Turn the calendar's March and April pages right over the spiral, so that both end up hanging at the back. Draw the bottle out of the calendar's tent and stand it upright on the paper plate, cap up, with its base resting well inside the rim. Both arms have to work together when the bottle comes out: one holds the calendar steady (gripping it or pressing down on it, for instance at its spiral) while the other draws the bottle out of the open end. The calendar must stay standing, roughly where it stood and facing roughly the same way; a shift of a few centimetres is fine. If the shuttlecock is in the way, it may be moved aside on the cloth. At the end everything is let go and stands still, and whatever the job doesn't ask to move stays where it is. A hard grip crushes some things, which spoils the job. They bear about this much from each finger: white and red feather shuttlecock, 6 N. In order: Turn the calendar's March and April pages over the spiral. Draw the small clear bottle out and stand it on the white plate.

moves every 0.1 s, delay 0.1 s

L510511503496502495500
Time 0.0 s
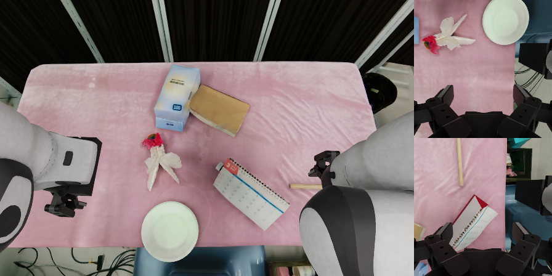C568 R557635270500600498497498400085e553550153 L433634277500600501497501400085e428550160

L520521506493504490500
L524528510491505487500
L523525512492505488500
L523523509492505488500
L523524509492505488500
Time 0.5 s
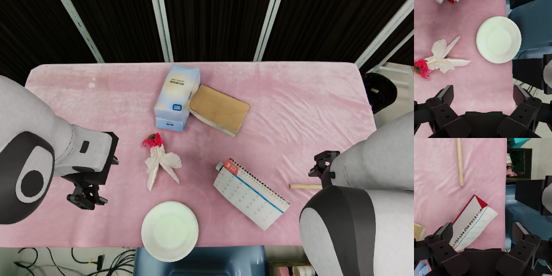C568 R557635270500600498497498400085e553550153 L445647279519597486487488401085e426545176

L523525510491505488500
L523525510491505488500
L524524510491505488500
L523524510492504488500
L522523509492504488500
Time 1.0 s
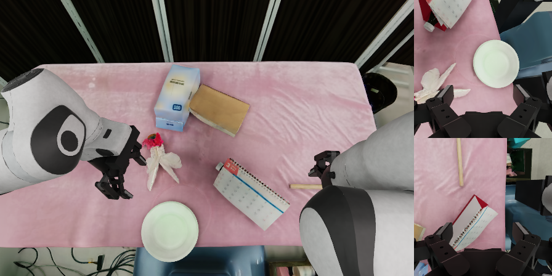C568 R557635270500600498497498400085e553550153 L457660283537587469475477406085e428543200

L523523509492505488500
L524524510491505488500
L523525511491505488500
L522524510491505488500
L523523510492505488500
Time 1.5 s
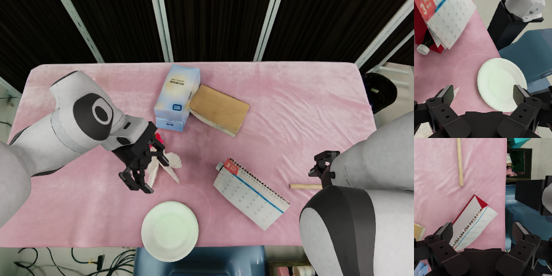C568 R557635270500600498497498400085e553550153 L468673287551572452461470413085e434550226

L523523510492505488500
L523524510491505488500
L520523509492504489500
L517518509494503490500
L514513507495503492500
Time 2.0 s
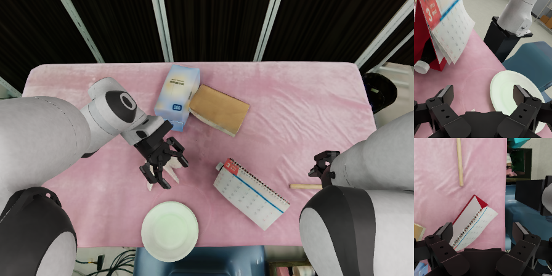C568 R557635270500600498497498400085e553550153 L480685291559553439448467421085e439563246

L507506504497502496500
L506506504498501497500
L507505502498501496500
L507508503497502496500
L506509503497502497500
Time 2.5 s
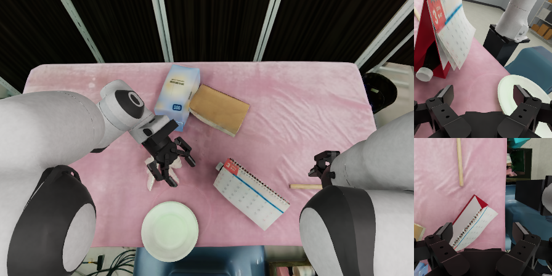C568 R557635270500600498497498400085e553550153 L483689292561546435443467424085e439570253

L505505503498501497500
L504503503498501497500
L504505503498501497500
L505507502498501497500
L504504501
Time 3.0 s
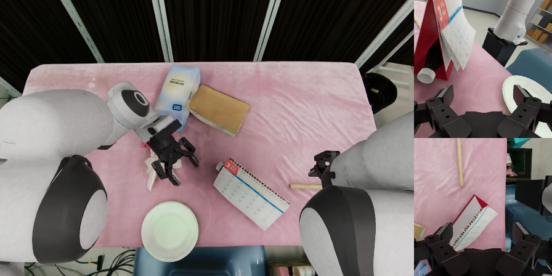C568 R557635270500600498497498400085e553550153 L486691293561541432440467427085e440575258

hold
hold
hold
hold
hold
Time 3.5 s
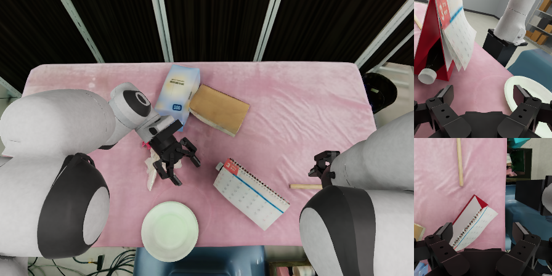C568 R557635270500600498497498400085e553550153 L486691294561540432440467427085e440576259

hold
R502502498500505500500 L507508495
R504503495500511500500 L515515490
R505505494501513500500 L521521486
R504504494501512500500 L521521487
R503505494501512500500 L517513489
R503504495500512500500 L514507489
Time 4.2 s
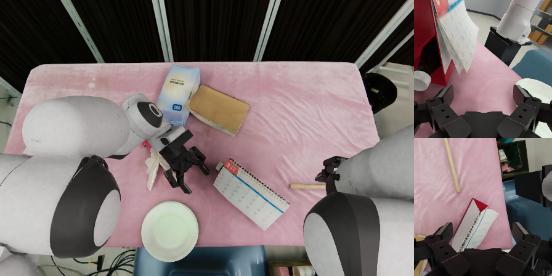C568 R559637268500600498475498403085e551551151 L495699287561540432440467427085e443578259

R504504495501512499500 L512503490
R504504495501512499500 L511502491
R504505494501513500500 L510501492
R504505494500513500500 L510501492
R504504495500512500500 L506498492
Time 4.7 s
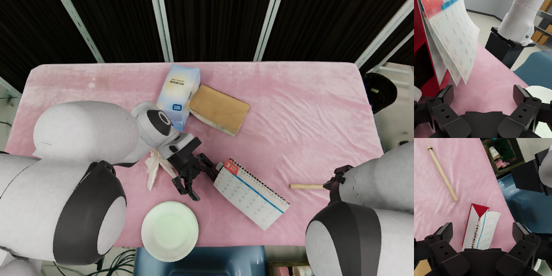C568 R561639265500600499453499412085e547553148 L501700283561540432440467427085e445577258

R503504495501512500500 L503495493
R503504494501512500500 L497489491
R504505494501512499500 L495485488
R502503497500507500500 L491480485
L488477485
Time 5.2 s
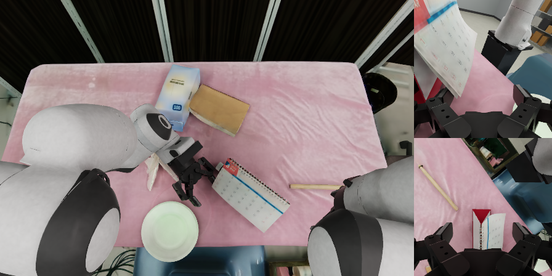C568 R563641262500600500437500423085e544555146 L500694277562540432440467427085e444571253

L488472486
L489469487
L494480492
L495479495
L496474495
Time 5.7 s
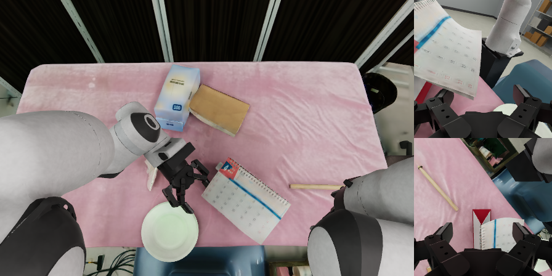C568 R563641262500600500437500423085e544555146 L496682272562540432440468427085e441560243

L496473496
L498471499
L501472501
L502475502
L504472506
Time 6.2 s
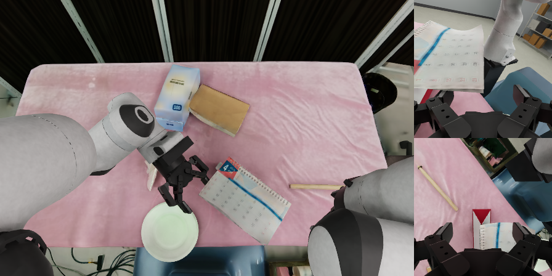C568 R563641262500600500437500423085e544555146 L496666272562540432440468427085e439555236

L506472509
L507476509
L509477512
L512478514
L510484512
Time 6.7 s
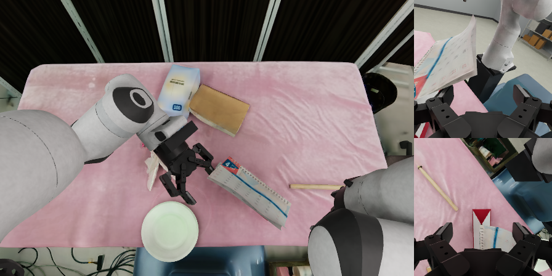C568 R563641262500600500437500423085e544555146 L500654277562540432440468426085e438552232

L512486514
L514487516
L521484525
L522486527
L515498526
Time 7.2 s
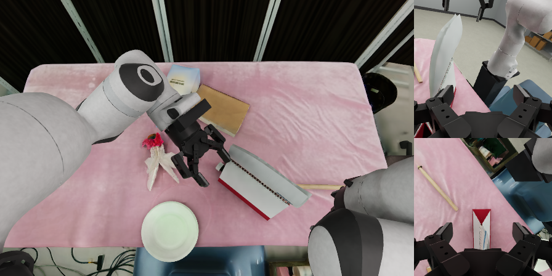C568 R563641262500600500437500423085e544555146 L508646287562541432440468426085e440555236

L509504527
L496511526
L487514525
L484521521502501499500
L488524518506501497500
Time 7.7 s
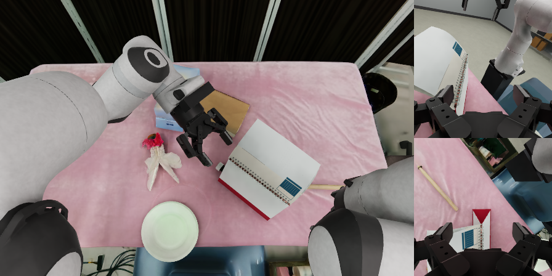C568 R563641262500600500437500423085e544554147 L506652300562540433440469426085e441562245

R492507507 L497530511511501495488
R484514514 L499533507515500494488
R478520519 L500536504516500494483
R479519518 L501535504517500493492
R480516517 L501534504517500493484
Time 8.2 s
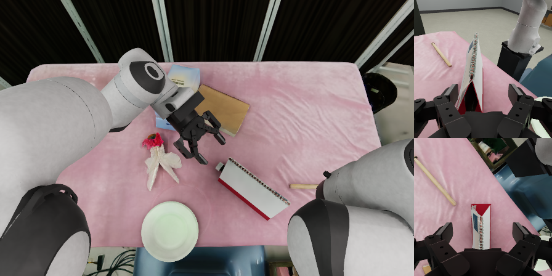C568 R556648268499600499437499422085e546550154 L505669304566549444437496422065e441565248

R480516517 L501535504516499493491
R479517517 L501536504516500493485
R480517517 L501536505517500493492
R488510511 L501521503510500496495
R489508510 L501518501504499499500
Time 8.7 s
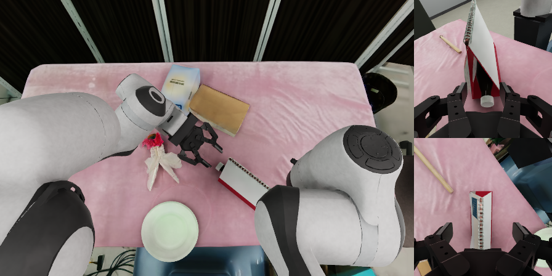C568 R546656276500600499437499422085e547546166 L505686306572555458439523425048e441567250

R489508509 L501518504502500499500
R485511511 L501524503
R491507507 L501515502501500499500
R495503505 L501508503
R494503505 L501507502
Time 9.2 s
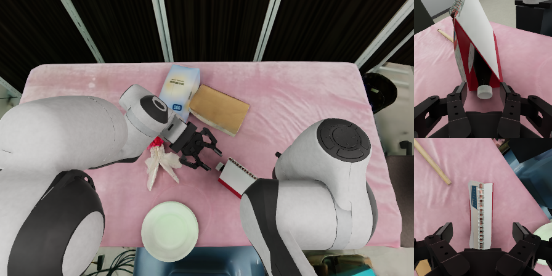C568 R542659280499600499437499422085e547544174 L505693307573555459439526425048e442570254

R492506505 L501512500
R493505505 L501512501
R495503504 L501508502
R495503504 L501507502
R495504504 L501508501
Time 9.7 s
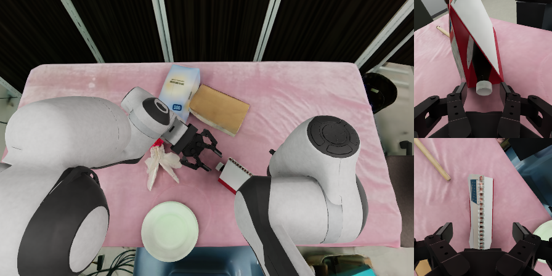C568 R539661282499600499437499422085e547543177 L505697307573555459439525425048e442572255

R495504504 L501509502
R497501503 L500506502
R498500501 L500502501
hold
hold
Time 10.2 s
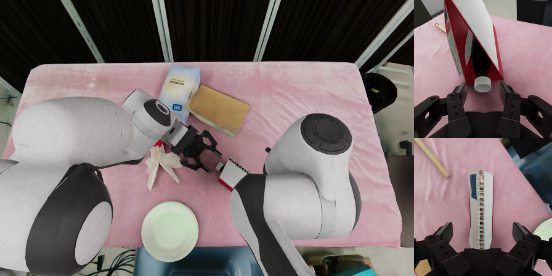C568 R538662283499600499437499423085e547543179 L505700307573555459439525425048e443574257

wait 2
R500505501501500499460 L505503499
R501509502501500499460 L509506497
R501508501500500499460 L507506497
R501507501500500500462 L506506497
R501506501500500500471 L504504498
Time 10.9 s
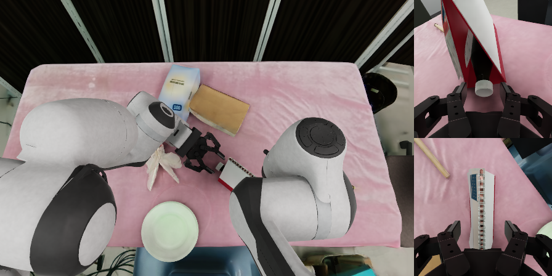C568 R538665283500600500437500423054e547543181 L508701306573555459439526425048e444575257

R500507501500500500480 L505505497
R500507501500500500484 L505506497
R500506501501500500493 L505505498
R500506500 L504504499
R500505500 L504504499500500500495
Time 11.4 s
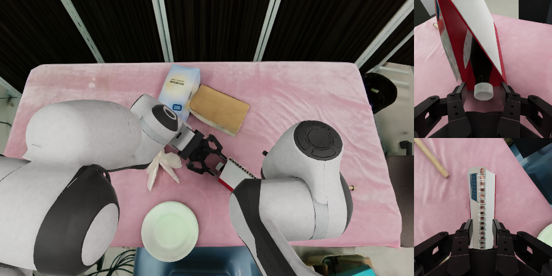C568 R538668283500600500437501422029e548543183 L510703305573555459439526425048e444575257

R500504501 L503504499500500500495
R500502502500500500470 L502503499501500500460
R501503501500500500470 L502502500501500500460
R501501501500500500474 L501501500500500500461
R500500501500500500483 L500501500500500500470
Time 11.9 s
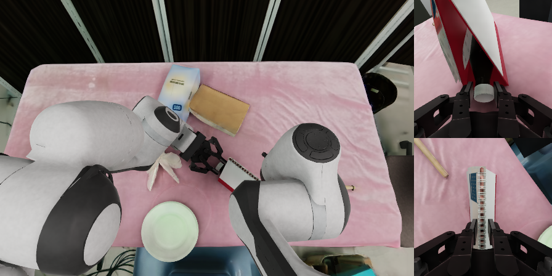C568 R538669283500600500437500423011e548543184 L511704304573555460439526425027e445575257

R500500500500500500489 L500501500500500500473
R500500500500500500489 L500501500500500500473
R500500500500500500489 L497500503500500501473
L494499506
L488497512501500502490
L484496515
L479493518502499503490
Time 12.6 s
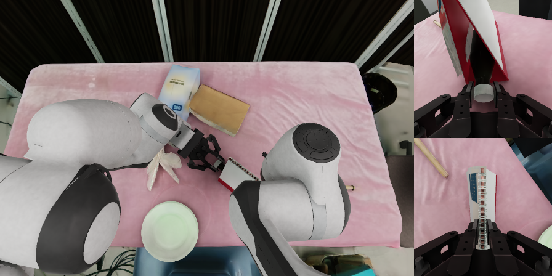C568 R538669283500600500437501423011e548543184 L507703308572557461439526425027e444575257

L476491519502499504490
L475490519503499505490
L475491518503499505490
L474491516504498505490
L473489516504497505490
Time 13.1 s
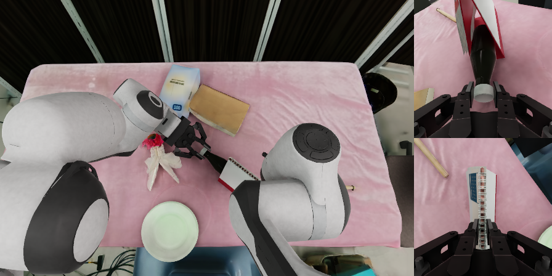C568 R538669283500600500437501423011e548543184 L494699318568565466439526425027e441572256

L472486515504497506490
L472485514503497506490
L473482512503496506490
L473480511504496506490
L483487505502498504490
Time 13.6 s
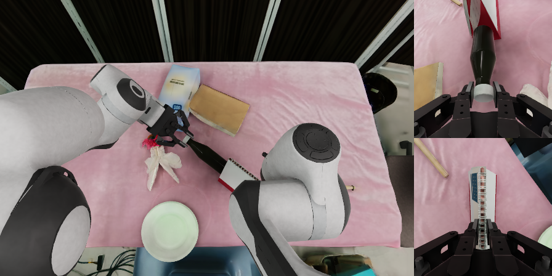C568 R538669283500600500437501423011e548543184 L479692326563574476441525423027e438566250

L488482495502498505490
L489477488502497508490
L487473488503496509490
L489471485503497508490
L489477484503497509490
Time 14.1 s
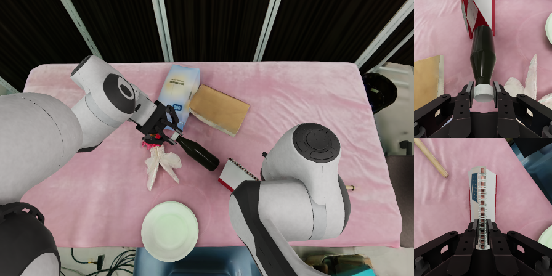C568 R538669283500600500437500423011e548543184 L473681322554582483442521421027e437556238

L491478484502497509490
R500501500500500500523 L493473482503497509490
R500501500500500500523 L491474481503496510490
R500501500500500500522 L493479482503497508490
R500500501500500500514 L494477480503497508490
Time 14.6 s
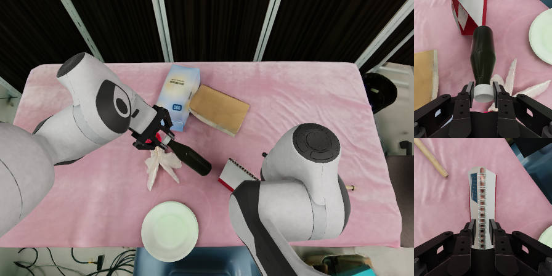C568 R538669283500600500437500423029e548543184 L469669313541591490443517419027e435548221

R500499501500500500505 L493478480503496511490
L495481483503497509490
R500491500 L498479480503497509490
R500483500 L495481479503496511490
R504471497 L497480476504496512490
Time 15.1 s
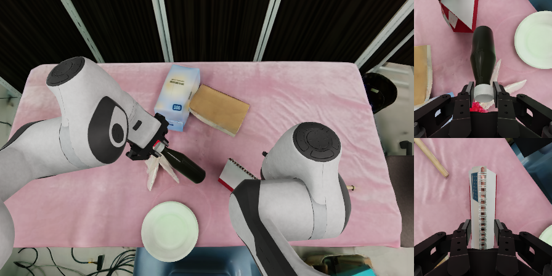C568 R538666284500600501437501423034e547543181 L466660304524597497446511417027e432543203

R508466493 L500481477504496510490
R510468492 L498489483503496509490
R516474495 L499490479503496510490
R523479498 L501487473505496512490
R532483500 L501489467505495514490
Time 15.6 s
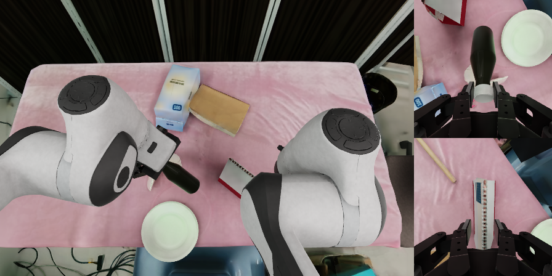C568 R545652282500600501437501423034e547545170 L466653292506600504450507414027e430543186

R533484501 L501494468505495514490
R532486501 L499501470504495513490
R532487501 L497504471505495513490
R532486501 L497508470505495513490
R532486501 L499510471505495513490
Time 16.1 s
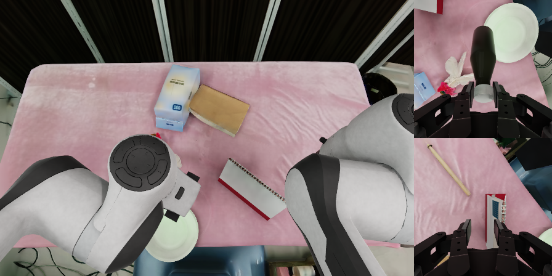C568 R562645283500600501437501423034e547545169 L467654275481598512456502410027e430546170

R532486502 L501512472505495513490
R532487502 L502511473505495513490
R519492501 L502505484504497508490
R506498500 L503505487503498507490
R497501499 L502505488503497508490
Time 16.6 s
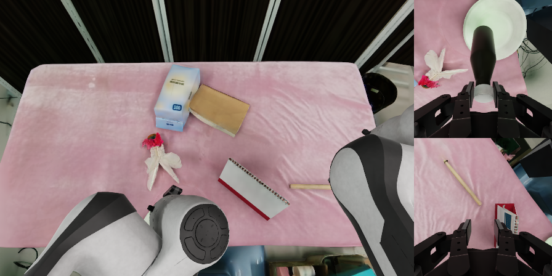C568 R573640284500600501437500422034e548544170 L467659264464592516462501408027e433548163

L503509483503497509490
L504504491502498504490
L501502495502499503490
L501503494502499504490
L503504492502498505490
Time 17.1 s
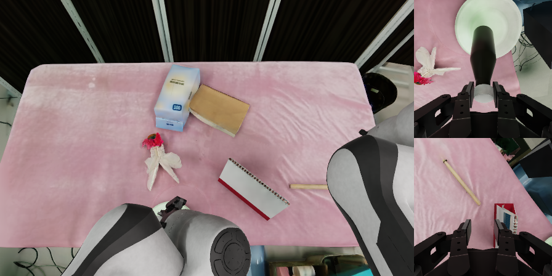C568 R573640283500600500437500423034e548544170 L468662257454587518464500407027e435548163

L504503494501498504490
L503501497501499503490
L502501496502499503490
L501502495502499504490
L501502496501499503490
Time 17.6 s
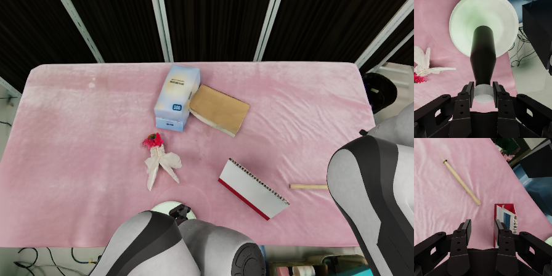C568 R573640283500600500437500423034e548544170 L470664254449584519466500406027e436548165

L502501499
L501498502
L500498501
L500498501
hold
L500498501
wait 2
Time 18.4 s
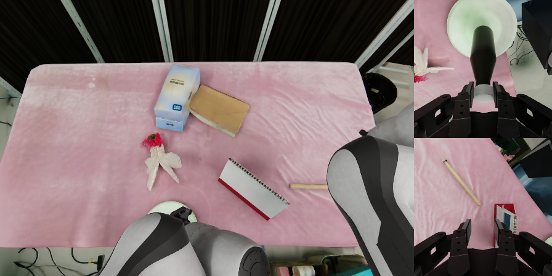C568 R573640283500600500437500423034e548544170 L470665254448583518467500406027e437547166

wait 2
L499504502
L498509503
L497513504
L498513504
L499509503
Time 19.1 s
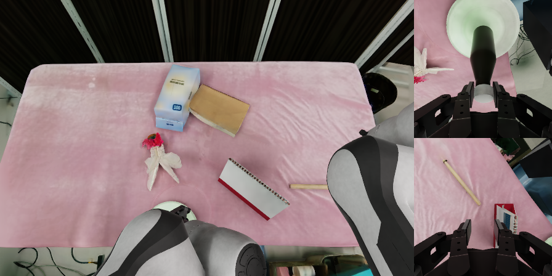C568 R573640283500600500437500423034e548544170 L469668255447583518467500406027e439547168

L501507501
L501505500
L501504500
L500503500500500500528
L501503500500500500528
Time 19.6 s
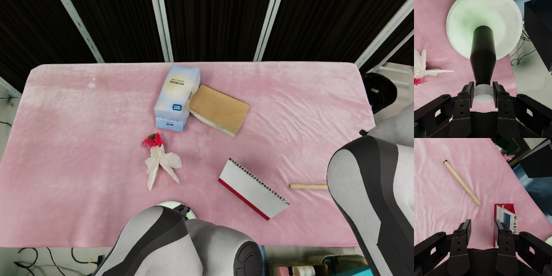C568 R573640283500600500437500423034e548544170 L469670255447583518467500406027e440546170

L501502500500500500528
L501501500500500500520
L502495499500500500512
L503489498
L507474496
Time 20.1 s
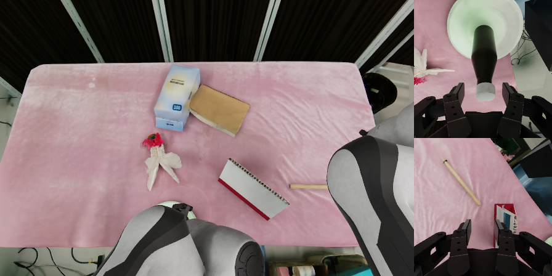C568 R573640283500600500437500423034e548544170 L469668256447583519467501406056e439547169

L509464495
L509466495
L506475496
L502491497
L500497499
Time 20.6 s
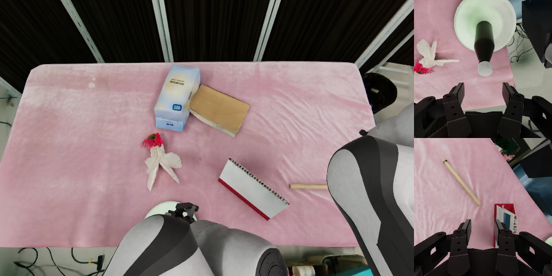C568 R573640283500600500437500423034e548544170 L473654254447582519467501405056e435549161

L500501498
hold
hold
hold
hold
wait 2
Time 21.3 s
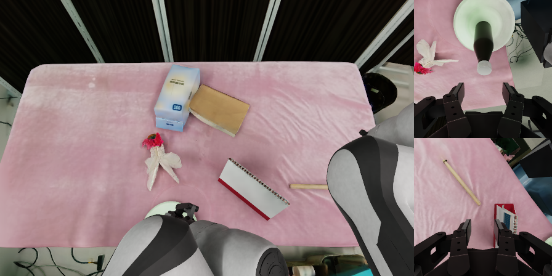C568 R573640283500600500437500423034e548544170 L473654254447583519467500406056e435549161

hold
hold
hold
hold
hold
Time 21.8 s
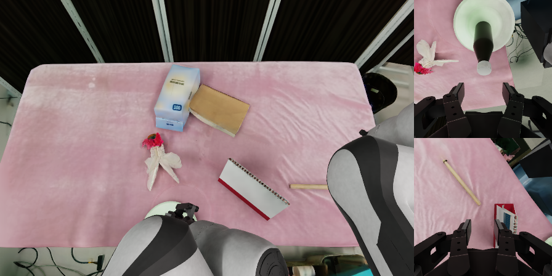C568 R573640283500600500437500423034e548544170 L473654254447583519467500406056e435549161

hold
hold
hold
hold
hold
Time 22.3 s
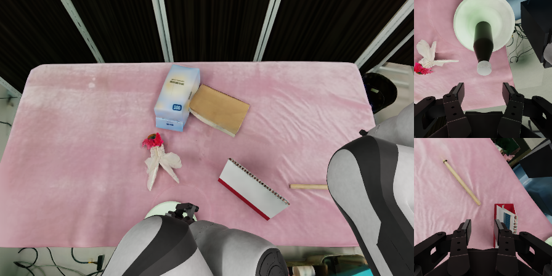C568 R573640283500600500437500423034e548544170 L473654254447583519467500406056e435549161

done
